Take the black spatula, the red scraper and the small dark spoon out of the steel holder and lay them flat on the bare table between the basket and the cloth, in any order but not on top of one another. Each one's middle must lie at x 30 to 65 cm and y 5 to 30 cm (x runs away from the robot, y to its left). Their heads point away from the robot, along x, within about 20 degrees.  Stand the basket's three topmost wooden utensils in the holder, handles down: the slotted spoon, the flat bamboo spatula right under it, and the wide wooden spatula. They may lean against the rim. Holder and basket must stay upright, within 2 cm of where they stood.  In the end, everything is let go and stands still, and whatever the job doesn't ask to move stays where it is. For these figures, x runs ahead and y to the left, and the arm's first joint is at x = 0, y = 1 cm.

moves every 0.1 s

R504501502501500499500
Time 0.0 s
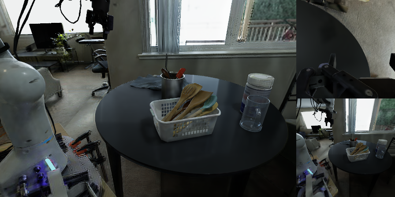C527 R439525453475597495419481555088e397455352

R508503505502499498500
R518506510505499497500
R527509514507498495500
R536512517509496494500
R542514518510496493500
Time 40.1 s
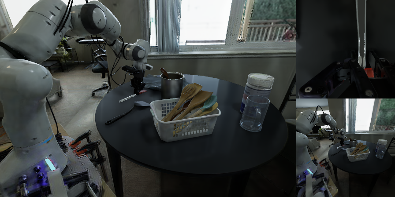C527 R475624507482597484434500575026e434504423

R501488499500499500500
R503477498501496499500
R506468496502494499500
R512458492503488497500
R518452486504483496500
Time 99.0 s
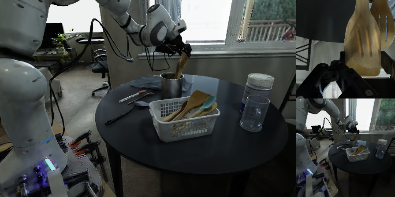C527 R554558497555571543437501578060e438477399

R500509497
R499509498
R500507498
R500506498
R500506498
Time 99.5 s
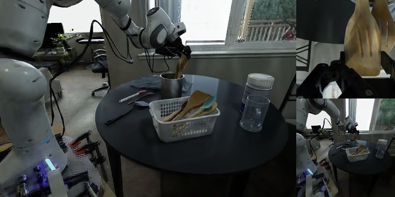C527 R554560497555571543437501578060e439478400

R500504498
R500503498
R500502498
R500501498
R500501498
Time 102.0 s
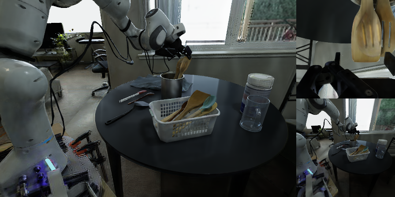C527 R554560496557570543438502578074e438477399

R483487460495500507500
R480492451493500510500
R481500445491499512500
R481506445490498513500
R481511447489497514500
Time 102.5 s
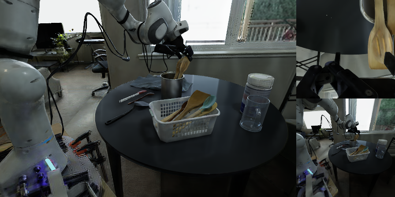C527 R551560479550579535440502580074e435471391

R481513450490497514500
R482515452490497515500
R482515454491497515500
R483514455491497516485
R483513455491497516485
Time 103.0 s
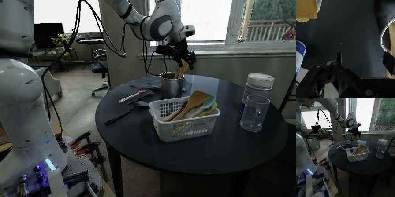C527 R549568461535591523441503581065e435468385

R483512456491497516477
R483511457491497516487
R484511457492497517478
R486510458492497517487
R488510458492497516490
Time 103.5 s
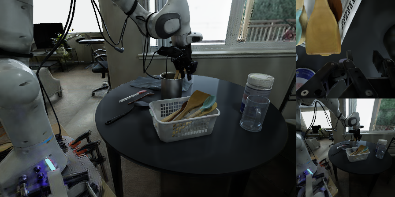C527 R545575442518598510441503581038e437467382

R489510460492497516500
R490511461493497515500
R492513463493497515500
R496510475495497511500
R498510479496497510500
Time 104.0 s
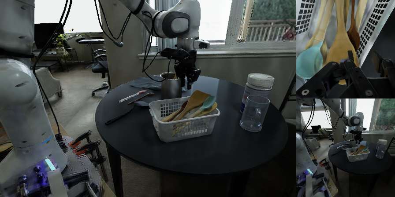C527 R541580427502600500442501581036e439467380

R498509482496497509500
R498508482496496509500
R499505486497496507500
R500504488498496506500
R500503489498497505500
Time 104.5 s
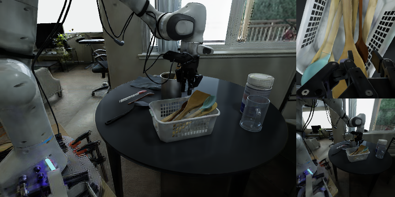C527 R540583420495600495442501581036e441469380

R500502490498497505500
R500502491498497505500
R501502492498496505500
R501500495499496504500
R501500495499496504500
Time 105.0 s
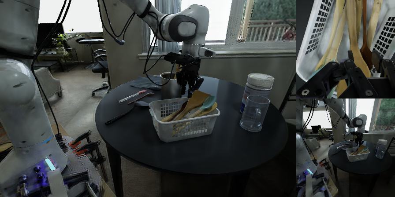C527 R539585416491599493442501581036e443470380

R501501494499496504500
R501500495499496504500
R501499497499496503500
R501498499500497503500
R501497501500497503500
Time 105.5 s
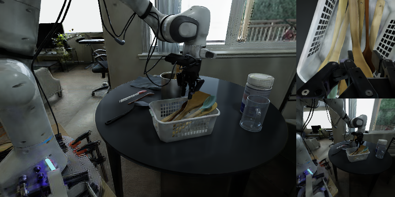C527 R539586415490599492442501581036e443470381

R501497501500497503500
R501497501500497502500
R502498501501497502500
hold
hold
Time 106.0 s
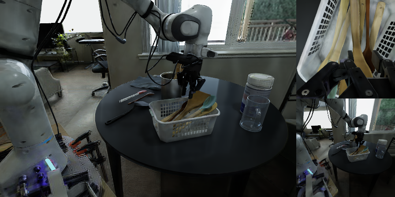C527 R540585414489599491439500580036e444471381

R500501502
R499501503
R498500503
R498500503
R498500503
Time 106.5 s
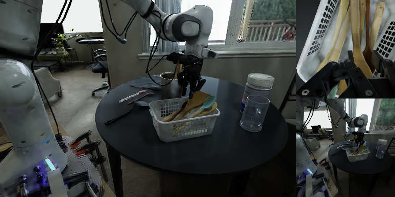C527 R540585415488599492439499579036e444471381

R498499502
R499499501
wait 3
R499505499
R499510498
R498521496500499499500
R497532495
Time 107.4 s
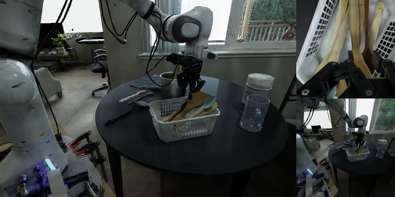C527 R539587415487599492439499579036e445471381

R497538495
R498537496500498498500
R499530497
R499524498
R500519498
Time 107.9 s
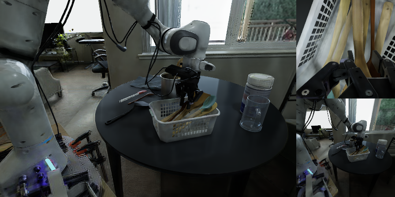C527 R538598413487599491438499579036e447474383

R500516498
R500514498
R500513499
R500513499
R500514499
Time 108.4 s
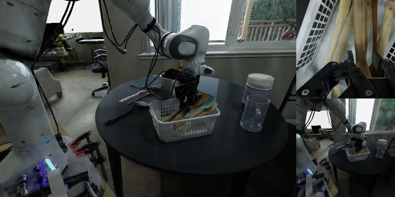C527 R538601413487599491438499578036e448475384

R500513499
R500512499
R501509499
R501507500
R501505500
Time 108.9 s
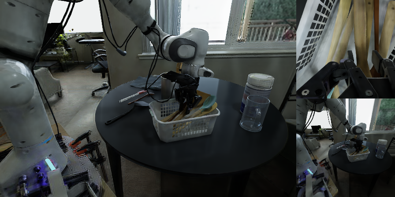C527 R538604413487599491438499578036e449476384

R501504500
R501504500
R501504500
R500504499
R499503499
R499501500501500500464
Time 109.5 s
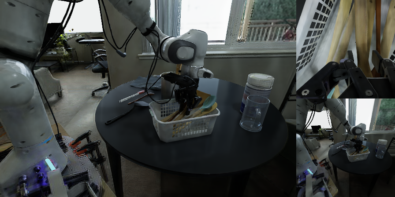C527 R538605413489599492438500578034e449476384

R500500500501500500464
R500499500500500500468
R500499500500500500478
R500499500500500500478
R500499500500500500478
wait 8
R500494502
R501489503501500499490
R502478508502501497490
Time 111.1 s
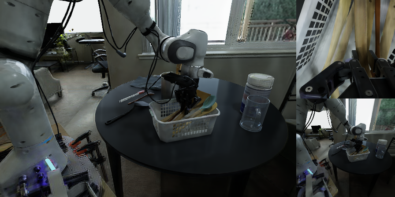C527 R538604413489599493438499578023e448475384

R502469512502501496490
R502458520504503494490
R500451526505504492490
R498445533506505490490
R496442538507506489490
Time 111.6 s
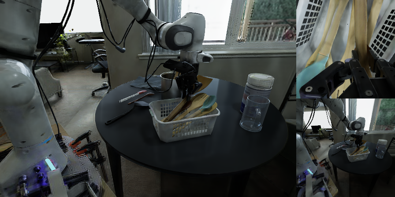C527 R541589422498600500438499579023e443470381

R494442540507507489490
R493444540507507489490
R494448538507507488490
R495452537507507488490
R496456536506507488490
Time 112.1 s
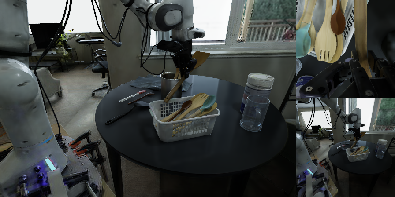C527 R541568439513598511443498582023e433464377

R497458536506507489490
R498462535506507490490
R499465535506507490490
R500469534505506490490
R501472534505506491490
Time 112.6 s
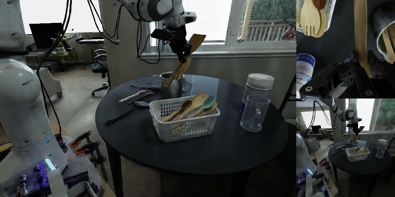C527 R541553453527594519447498585023e428462376

R502477531504506492490
R503481527504505493490
R504487520502505495490
R504491515501504496490
R504495509500503497490
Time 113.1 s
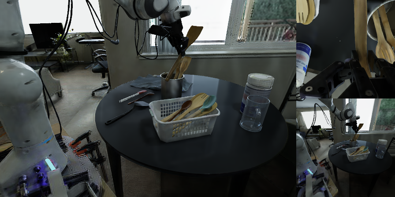C527 R541547462534591523450497586023e427461376

R504497506500503498490
R503499504500503499490
R503500503
R503500503
R503500503
